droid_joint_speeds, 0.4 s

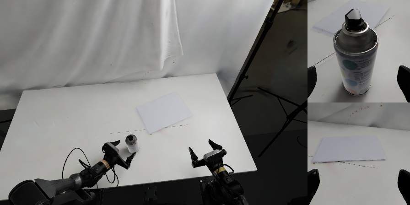R joints 19 1 0 1 20 -1, 172 -245 169, 91 29 -28, 30 -95 -1, 100. L joints -42 74 -3 0 -38 -2, 210 118 110, 67 -58 -46, -66 -75 0, 100. Camera -109 -17 975, 56 -3 -83, -7 -100 -2

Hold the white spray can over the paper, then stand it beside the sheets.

[0.00, 0.00, 0.00, 0.00, 0.00, 0.00, 0.00, -0.04, 0.44, -0.11, -0.05, -0.33, 0.03, 0.00]
